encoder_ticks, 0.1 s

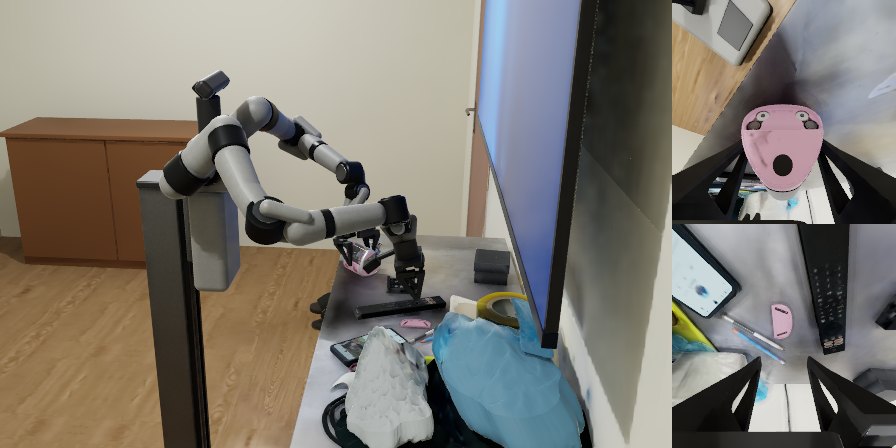R joints -42 40 -34 -93 -59 -61 -69, 514 -170 92, 25 0 -97, 1 100 0, 56. L joints -37 61 -52 -127 -116 -65 -10, 362 138 38, 19 -18 -97, 73 68 2, 76. Camera 467 -1758 836, -9 94 -34, 100 9 0
1570,2503,1667,991,1381,1356,1261,56,1627,2747,1452,607,733,1303,1930,76

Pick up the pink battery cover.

1610,2477,1676,1018,1312,1346,1300,57,1627,2747,1452,607,733,1303,1930,36
